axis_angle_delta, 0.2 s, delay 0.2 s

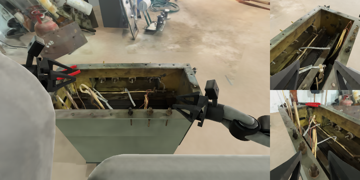R 359 -89 718, 47 87 -17, 88 -47 2, 41. L 414 281 798, 47 -79 -39, -86 -51 1, 54. Base. Camera 63 59 1086, 70 0 -72, 1 -100 0

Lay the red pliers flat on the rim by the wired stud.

right position: 0.3 -2.3 4.7; rotation: 0.55 0.38 0.75 0.5; gripper: 4.2
left position: 3.2 3.7 -0.8; rotation: 0.86 0.50 0.12 10.8; gripper: 5.6
base: 0.0 0.0 0.0
